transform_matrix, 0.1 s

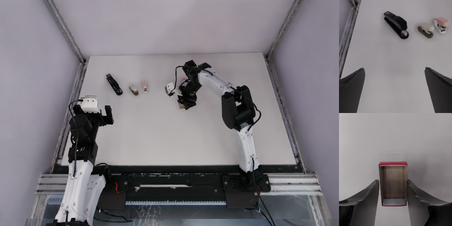R 384 -52 63, -13 49 -86, 98 21 -3, 35. L 276 329 201, 98 4 -21, 2 -99 -11, 86. Camera -167 -6 957, 49 3 -87, 0 -100 -3
right matrix: -0.165 0.978 -0.131 0.384 0.847 0.209 0.490 -0.052 0.506 -0.030 -0.862 0.063; gripper: 0.035
left matrix: 0.217 0.020 0.976 0.276 -0.104 -0.994 0.044 0.329 0.971 -0.111 -0.214 0.201; gripper: 0.086

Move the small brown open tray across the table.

right matrix: -0.143 0.986 -0.083 0.403 0.853 0.165 0.496 -0.014 0.503 0.000 -0.864 0.060; gripper: 0.033
left matrix: 0.217 0.020 0.976 0.276 -0.104 -0.994 0.044 0.329 0.971 -0.111 -0.213 0.202
